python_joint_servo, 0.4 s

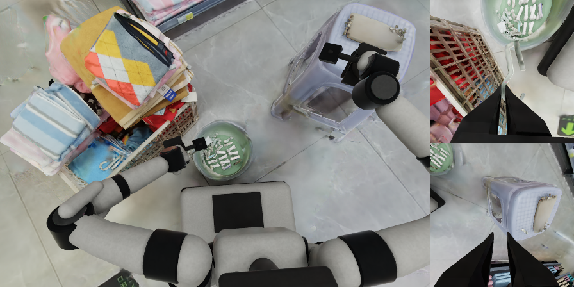R joints -76 73 -52 -121 -5 67 -79, 451 -317 609, 30 -17 -94, 82 -46 35, 23. L joints -62 66 -88 -125 24 56 -16, 327 212 300, 19 3 -98, -95 -25 -20, 7. Camera 137 86 1249, 22 -2 -98, -8 -100 0
right.servo_j([-1.327, 1.268, -0.907, -2.107, -0.089, 1.162, -1.382])
right.gripper.move(0.023)
left.servo_j([-1.076, 1.156, -1.538, -2.186, 0.418, 0.983, -0.274])
left.gripper.move(0.007)

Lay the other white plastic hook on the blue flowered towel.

right.gripper.move(0.024)
left.servo_j([-1.125, 1.249, -1.573, -2.226, 0.405, 0.944, -0.326])
left.gripper.move(0.001)
